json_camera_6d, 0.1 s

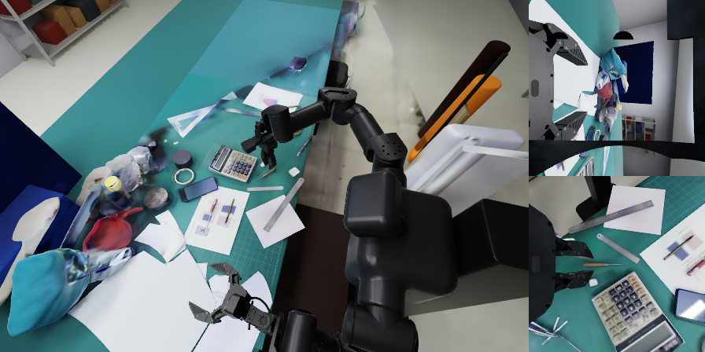R 23 -54 1201, 8 64 77, -60 -58 55, 31. L -207 326 770, -88 -21 42, 42 -76 50, 108. Camera 1037, 1 -55 -84
{"right": {"position": [0.023, -0.054, 1.201], "rotation": [-0.795, 0.505, -0.337, -0.602, -0.583, 0.546], "gripper": 0.031}, "left": {"position": [-0.207, 0.326, 0.770], "rotation": [-0.218, -0.617, -0.756, 0.416, -0.760, 0.500], "gripper": 0.108}}

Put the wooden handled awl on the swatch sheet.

{"right": {"position": [0.020, -0.036, 1.217], "rotation": [-0.796, 0.503, -0.336, -0.600, -0.585, 0.546], "gripper": 0.032}, "left": {"position": [-0.207, 0.326, 0.770], "rotation": [-0.218, -0.617, -0.756, 0.416, -0.760, 0.500], "gripper": 0.108}}
